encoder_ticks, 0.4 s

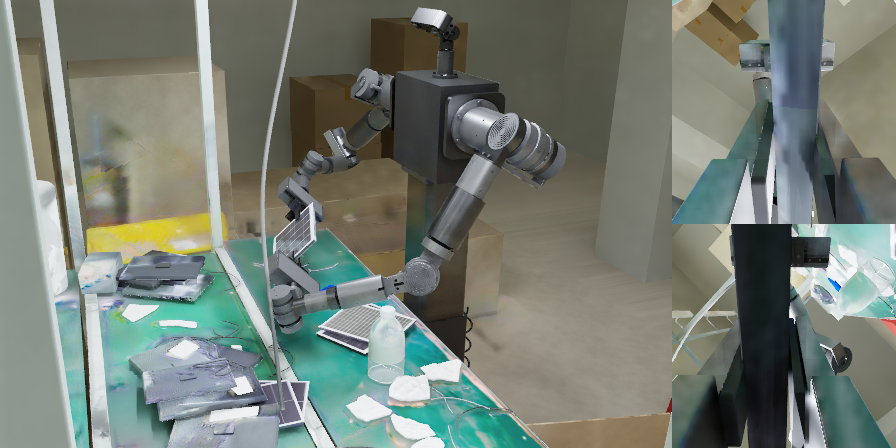R joints 113 -42 -125 -115 -69 -34 -103, 364 -158 237, 32 94 -13, -70 14 -70, 11. L joints -122 -90 125 -46 -118 86 -28, 439 23 199, -32 -94 14, 70 -13 70, 11. Camera 951 1735 944, -32 -88 -34, -94 35 0
3328,1569,624,741,1263,1659,880,11,663,1021,3469,1526,710,3021,1729,11

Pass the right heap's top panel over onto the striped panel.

3328,1569,624,741,1263,1659,880,52,663,1021,3470,1526,711,3022,1730,0
